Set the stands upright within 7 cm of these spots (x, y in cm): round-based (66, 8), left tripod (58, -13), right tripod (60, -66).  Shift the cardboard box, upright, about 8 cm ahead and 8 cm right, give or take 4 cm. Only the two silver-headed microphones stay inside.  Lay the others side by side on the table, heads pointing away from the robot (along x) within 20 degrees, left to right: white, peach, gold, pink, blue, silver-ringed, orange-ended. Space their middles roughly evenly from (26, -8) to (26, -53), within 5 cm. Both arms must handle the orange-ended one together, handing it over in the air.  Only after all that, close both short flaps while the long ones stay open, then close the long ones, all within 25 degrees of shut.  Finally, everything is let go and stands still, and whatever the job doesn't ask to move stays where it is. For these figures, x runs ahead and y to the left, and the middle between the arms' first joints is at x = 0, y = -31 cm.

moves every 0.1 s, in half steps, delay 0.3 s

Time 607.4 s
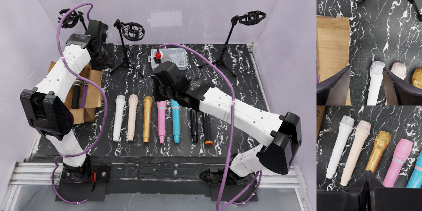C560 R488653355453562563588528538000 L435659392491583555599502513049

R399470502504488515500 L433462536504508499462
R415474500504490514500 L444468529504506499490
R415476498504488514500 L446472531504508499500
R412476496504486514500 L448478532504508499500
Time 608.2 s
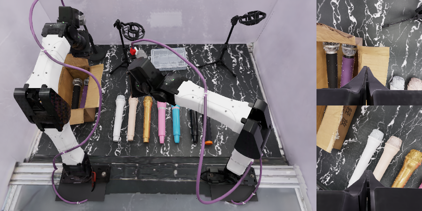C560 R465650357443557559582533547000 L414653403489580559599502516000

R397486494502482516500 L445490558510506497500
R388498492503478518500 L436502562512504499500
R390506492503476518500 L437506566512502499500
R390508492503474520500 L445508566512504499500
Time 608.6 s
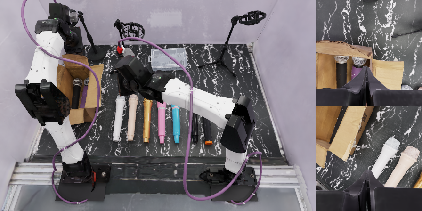C560 R453650358437555556578536552000 L406654409489579560599501517000

R390508492504474522500 L461494564516506500500
R390510492506472521500 L470486551516506500500
R392512489506470523500 L479482539515506500500
R416502489507476519500 L486470535516506500500
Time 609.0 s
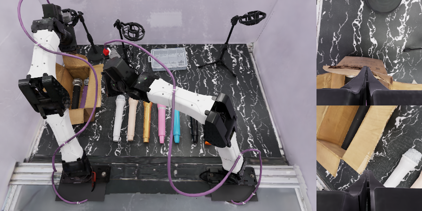C560 R439655358430551549571541557000 L396660418487579560598501520000

R424500487507476517500 L491468529515506500500
R430494485507478517500 L497470519513506501500
R429488488509478518500 L498470517513506501500
R436496486507480517500 L497472513510506499500
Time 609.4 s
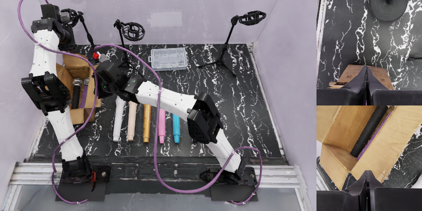C560 R428662359423548543563545563000 L393661420487579561598501520000

R446502483505480513500 L497472513510506499500
R452498484505482511500 L497472513510506499500
R463488485507486511500 L498482509508504500500
R467484486507488511500 L501494504
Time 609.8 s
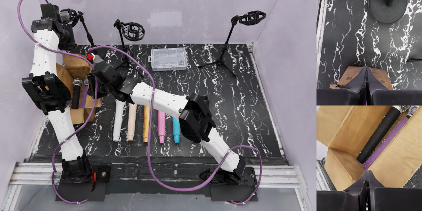C560 R420663360418543538557549567000 L393660422488577562598500519000

R469484485506488509500
R467488486507488511500
R465494486506488509500 L503504495
R467500484506488507500 L502502493
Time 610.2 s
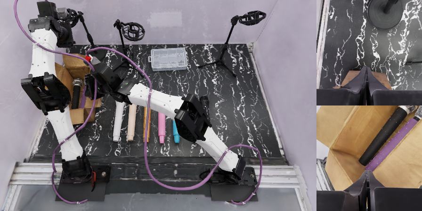C560 R417664360416541536553550568000 L393657423489575566598500517000

R471496485506490507500 L500498494
R477492483506490507500 L501488496
R483488482505492505500 L501486498
R483486484505492505500 L501486498
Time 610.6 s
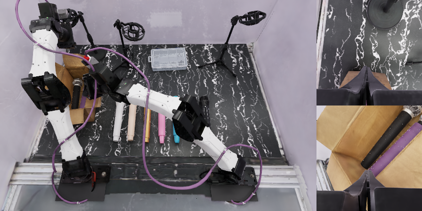C560 R415665360415539534551550570000 L393660423489576564599499517000

R483486484505492505500 L501486498
R483486484505492505500 L501488498
R486490485505494505500 L501488498
R489494490503496503500 L499494498
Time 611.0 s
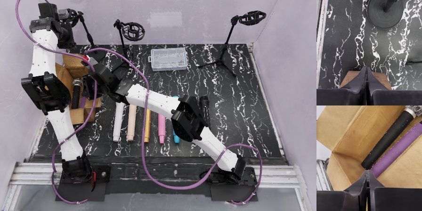C560 R414665360414539533550550570000 L393659423489576564599499517000

R495498497
L500504500
R502504506 L500506500
R503500505 L500506500
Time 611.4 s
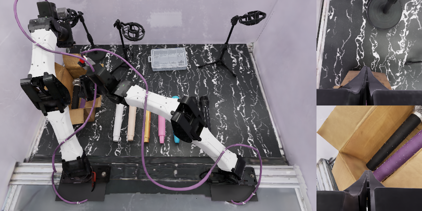C560 R412663357412536531547550573000 L393657423489575566599499517000

R503498505 L500506500
R503498505 L500504500
R503500505 L500506500
R503500505 L500506500
R503500503 L500504500
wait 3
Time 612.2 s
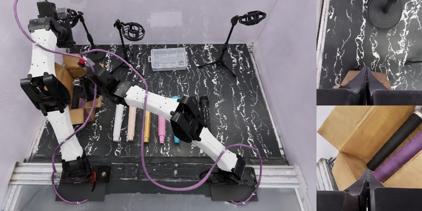C560 R412664357412536531547550573000 L393658423489575565599499517000

R502504499 L498506499
R500508500502498499500 L499512496
R502518499505498497500 L498526492
R501532498507496496500 L499526488
R503548495511496493500 L496510493506498500500
R503554495513494493500 L495498497509498502500
R501542498513494495500 L494500493
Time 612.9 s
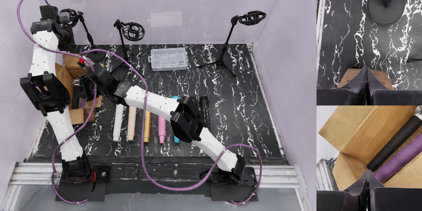C560 R412664358412535531546549574000 L393664421490578562599499517000

R499528496514494498500 L495504489
R499520496510496499500 L498498468
R501518496507498496500 L499494449
R504518493503498495500 L499488432
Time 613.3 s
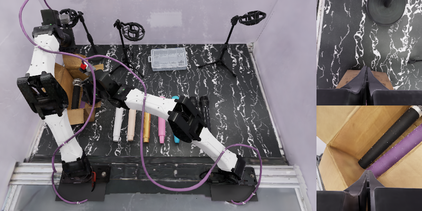C560 R412671358412536531546544577000 L393664421489575566599499517000

R504520491500498494500 L499488424493498498500
R504520491500498494500 L497496424493496498500
R506520490500500492500 L497500426496496499500
R506518490500500492500 L500508428496496499500
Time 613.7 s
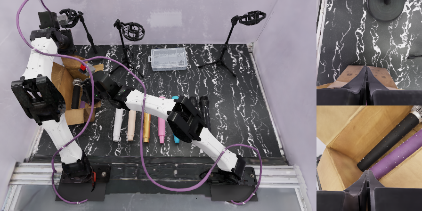C560 R411671358411534531544543579000 L394661413488573567598500518000

R506518490498500492500 L500514436500494500500
R506508490498500492500 L496524447502494499500
R506498490496500493500 L496532452502492501500
R506472492496500493500 L493540465504492501500
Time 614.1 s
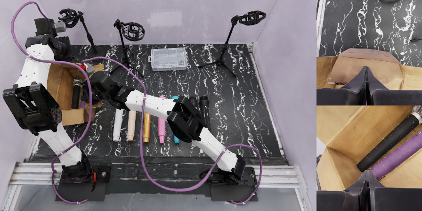C560 R411671358411533531544542580000 L395662401488576564598500519000

R506444492496500493500 L493544473504490501500
R506436492496500493500 L491544490504492501500
R501430496 L490542501504492501500
R502448493 L490530509506494500500
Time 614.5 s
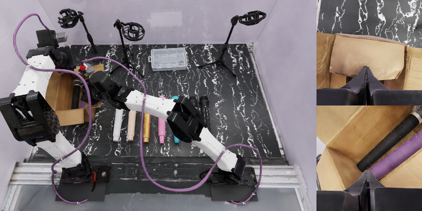C560 R412671358412536531545541579000 L396668393487577563598500521000

R505470488 L490528509504494501500
R513476462 L493528506
R521468437 L492528502
R519442439503502512500 L494530500496498499500
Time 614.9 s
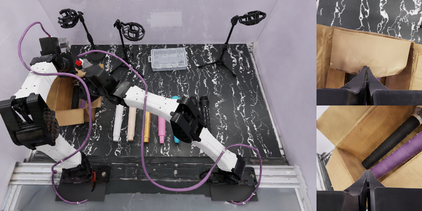C560 R412665356413539530545541579000 L396671393485574565597499523000

R519426429504502515500 L495530497493498498500
R517428429505502517500 L497530495493498498500
R515430448505506519500 L497530495491498498500
R513426453515506525500 L497530495491498498500
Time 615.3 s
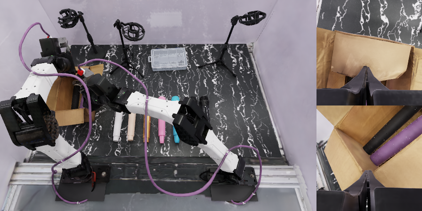C560 R416670346415544528546539580000 L395671394484573567597500524000

R508420459524506535500 L497530495491498498500
R509440464535506540500 L497530495491498498500
R503452472545504544500 L497528495491498498500
R495456481554504550500 L498528494491500498500
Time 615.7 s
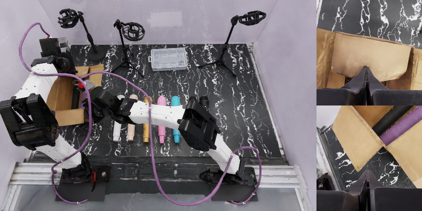C560 R422673335416546528546537581000 L395671394484572567597500524000

R491454490557504553500 L498528494491500498500
R489450499560504555500 L498528494491500498500
R485446506558504555500 L498528494491500498500
R481444513546504550500 L498528494491500498500
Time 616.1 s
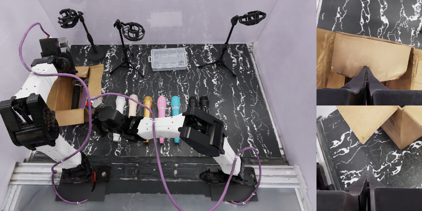C560 R426684327412535533542524587000 L395671394484572567597499524000

R482468519535504540500 L498528494491500498500
R485478522530504534500 L497528495491500498500
R487480520525504531500 L498528494491500498500
R491484519521504525500 L498528494491500498500
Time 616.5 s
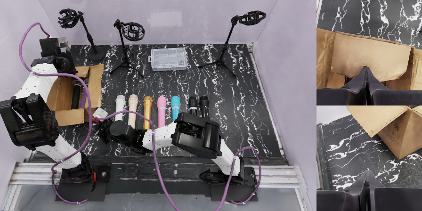C560 R426684326408514536538510592000 L395671394484572567597499524000

R492484519516504523500 L498528494491500498500
R494480516514504521500 L497528495491500498500
R494482516511502520500 L497528495491500498500
R494486518511502520500 L498528494491500498500
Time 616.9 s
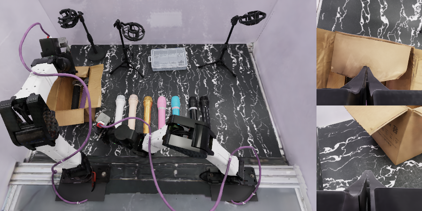C560 R425686327407504537537504593000 L395671394484572567597499524000

R494494518511502518500 L498528494491500498500
R496492518508502516500 L498528494491500498500
R495486514506502515500 L498528494491500498500
R495474514504502514500 L497528495491500498500
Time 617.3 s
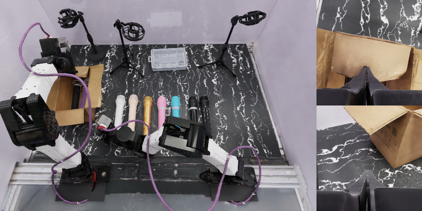C560 R425688327407499537537500593000 L395671394484572567597499524000

R495470512504502514500 L498528494491500498500
R495474514503502512500 L498528494491500498500
R495474514501502512500 L498528494491500498500
R495478514501502512500 L497528495491500498500
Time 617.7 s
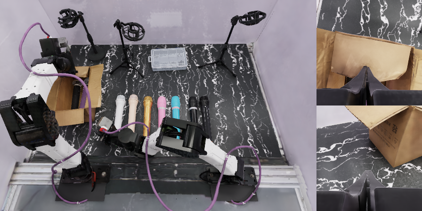C560 R425689327407497537537499593000 L395671394484572567597499524000

R494484508500500508500 L498528494491500498500
R493490506 L498528494491500498500
R495492505 L498528494491500498500
R497492505 L498528494491500498500
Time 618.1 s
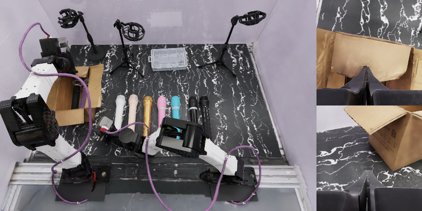C560 R424687328407493537537499593000 L395671394484572567597499524000

R499496504 L498528494491500498500
L498528494491500498500
L498528494491500498500
L498528494491500498500
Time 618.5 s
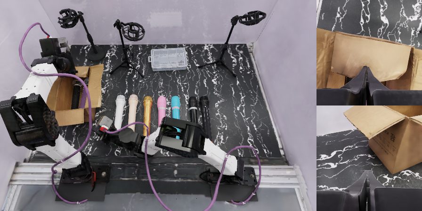C560 R424686328408492537537499593000 L395671394484572567597499524000

L498528494491500498500
L498528494491500498500
R492502502 L498528494491500498500
R485504506 L498528494491500498500
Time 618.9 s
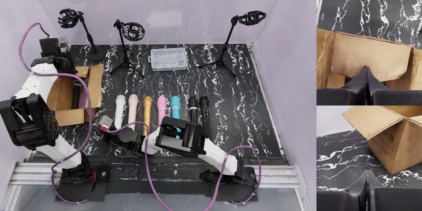C560 R424686329408492537538500593000 L395671394484572567597499524000

R465506515 L498528494491500498500
R448518524499502496500 L498528494491500498500
R437530529498502492500 L498528494491500498500
R434538532497502490500 L498528494491500498500
R452538523497502488500 L498528494491500498500
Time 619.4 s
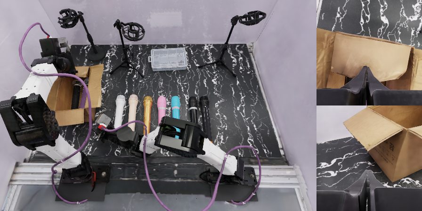C560 R419682330408487538538501593000 L395671394484572567597499524000

R473536513496502486500 L498528494491500498500
R493530504497500488500 L498528494491500498500
R498522501499500490500 L498528494491500498500
R499496498501500498500 L498528494491500498500
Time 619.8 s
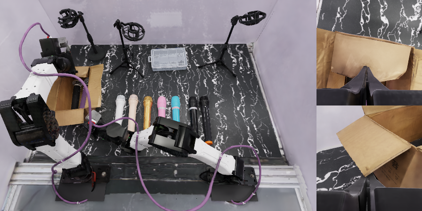C560 R410684334409487539539501592000 L395671394484572567597499524000

R501474498503500505500 L498528494491500498500
R503454495506500509500 L498528494491500498500
R502434493507500513500 L498528494491500498500
R503418497507500511500 L498528494491500498500
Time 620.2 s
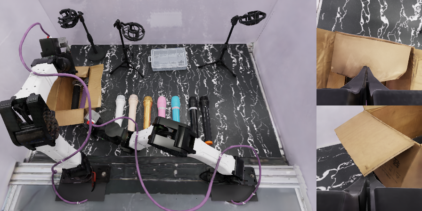C560 R410685334408489539539501592000 L395671394484572567597499524000

R503402497506500509500 L498528494491500498500
R502388501504500507500 L498528494491500498500
R501380504503500503500 L498528494491500498500
R500382515502500499500 L498528492491500498500
R498392523501500496500 L498528492491500498500
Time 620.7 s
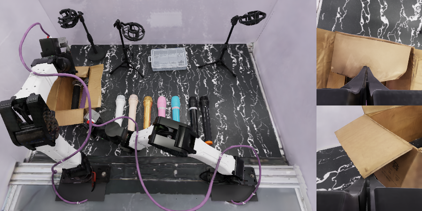C560 R410681335409488539539501592000 L395671394484572567597499524000

R494406533498500492500 L498528492491500498500
R493418537497500488500 L498528492491500498500
R493432543496498486500 L498528492491500498500
R492442550496498486500 L498528492491500498500
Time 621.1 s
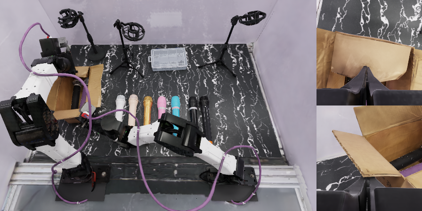C560 R409670338409489539540501592000 L395671394484572567597499524000

R494456555494498485500 L498528492491500498500
R496470563494498485500 L498528492491500498500
R496498565493500481500 L499530490489500497500
R498536565489500474500 L499530490489500497500
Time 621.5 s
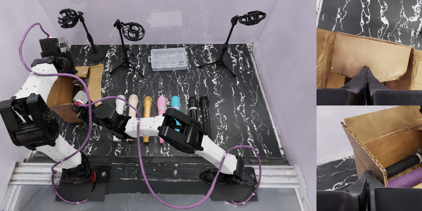C560 R406664344408495538538500592000 L395671394484572568597499524000

R497576550484498463500 L499518490489500497500
R495608535481496453500 L499508488489500497500
R495610514482496457500 L498478486489500497500
R498604499484494461500 L500448484489500499500
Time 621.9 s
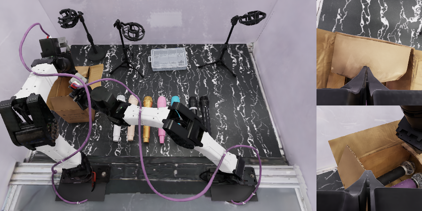C560 R405657356409497541541501591000 L395671394484572568597499524000

R501586487488494470500 L500448484489500499500
R502568485490494478500 L494420485
R503550487494496485500 L490404486
R501534489497496488500 L491412488502502499500
